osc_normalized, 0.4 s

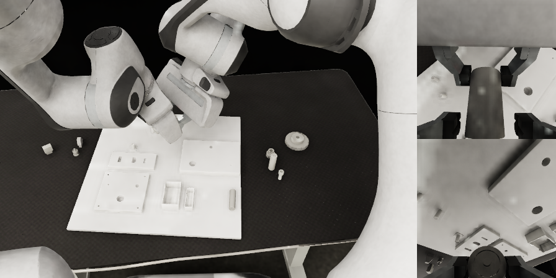R 536 38 107, -35 51 -79, -82 -57 0, 32. L 508 74 117, 17 -25 -95, -82 -57 0, 49. Camera -122 3 726, 69 -5 -73, -7 -100 0

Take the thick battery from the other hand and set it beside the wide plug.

[0.000, 0.000, 0.000, 0.000, 0.000, 0.000, 1.00, 0.004, -0.001, -0.014, 0.000, 0.000, 0.000, -0.30]
